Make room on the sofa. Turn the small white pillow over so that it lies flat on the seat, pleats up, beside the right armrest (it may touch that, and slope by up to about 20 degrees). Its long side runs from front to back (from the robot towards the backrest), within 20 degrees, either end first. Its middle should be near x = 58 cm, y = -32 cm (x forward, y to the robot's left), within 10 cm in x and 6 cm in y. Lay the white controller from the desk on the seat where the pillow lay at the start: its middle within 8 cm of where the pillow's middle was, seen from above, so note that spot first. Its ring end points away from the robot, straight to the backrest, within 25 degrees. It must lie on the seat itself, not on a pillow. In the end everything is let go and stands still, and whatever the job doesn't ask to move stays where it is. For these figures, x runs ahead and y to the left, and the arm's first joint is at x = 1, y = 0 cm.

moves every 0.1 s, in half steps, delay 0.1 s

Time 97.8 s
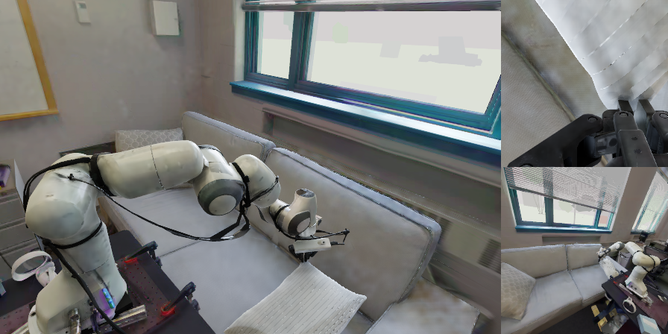C527 R563725474509600502401509494006e477593417

R489562506512496500494
R489554506510496500494
R488550508509496498494
R488548508507494497494
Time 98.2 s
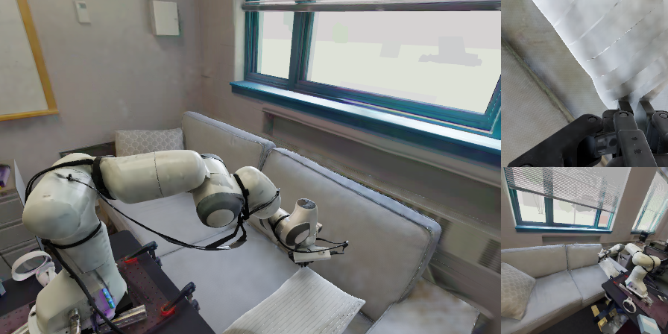C527 R563731473509599509401509495006e478599414

R487548506506494499494
R487546506506494499495
R487546504506494499495
R487544504505494497495
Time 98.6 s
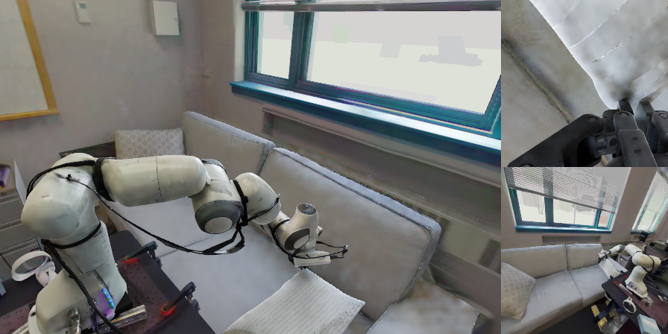C527 R563734474508599513401509495006e477603413

R487538504503494496495
R487532506501494496495
R484526507
R484524507
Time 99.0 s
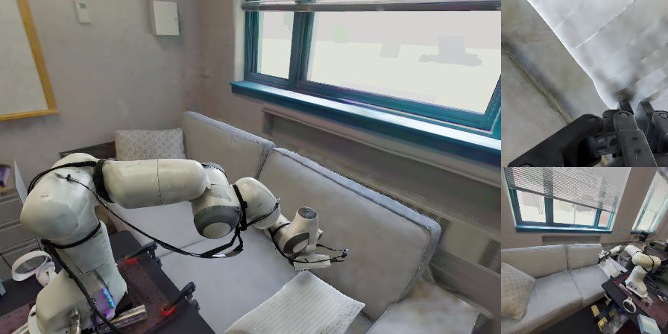C527 R563736473508599515401509495006e477605412

R484524507
R484524507
R487522506
R489516504
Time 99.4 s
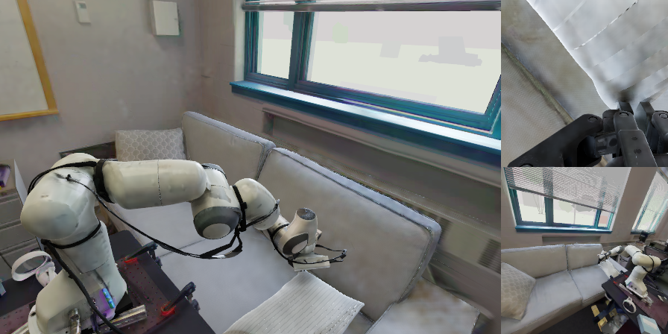C527 R562737474509598515401510494006e477606412

R496510499
R501502496
R505498493
R505498493
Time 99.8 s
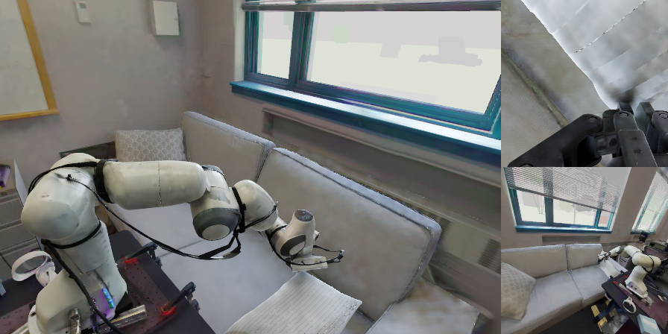C527 R560739475509598516401510493006e476607412

R505498495
R503496496
R502496500
R502496502
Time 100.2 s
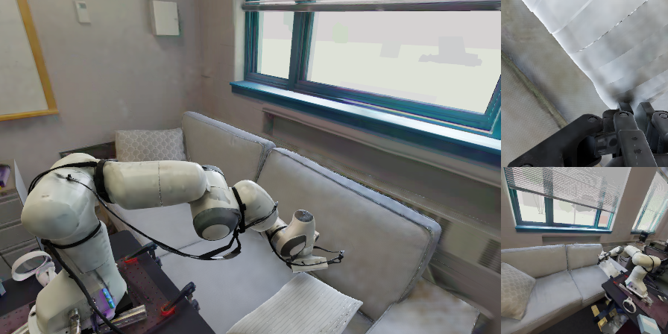C527 R561740474509598515401510493006e476607412

R502496502
R502494502
R502494500
R502496500
R502496500
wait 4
R498498502502502502540
R498498502502502502540
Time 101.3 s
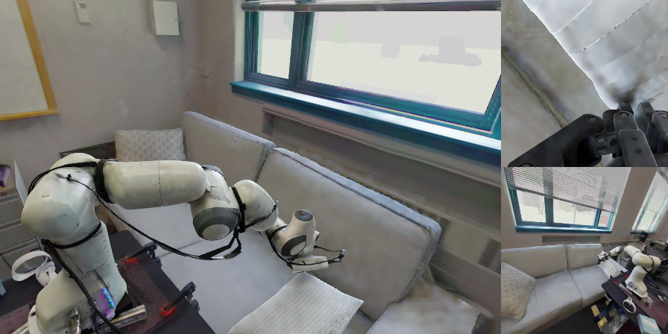C527 R561739474510598514401511492007e476607413

R498498502502502502540
R496500501502502502540
R494502501502502502540
R492502500502500502540
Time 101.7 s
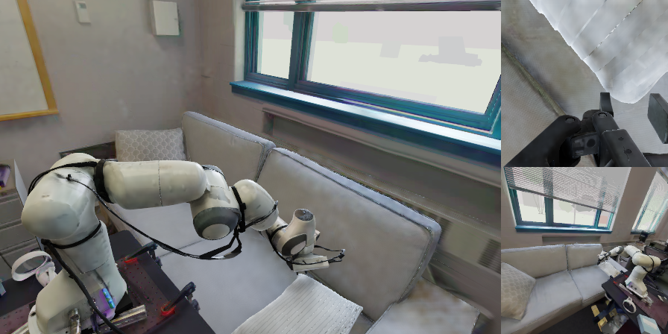C527 R562739474510598515401511493035e476607413

R492502500500500502540
R492502500500500502535
R494502501500500502527
R494502501500500502519
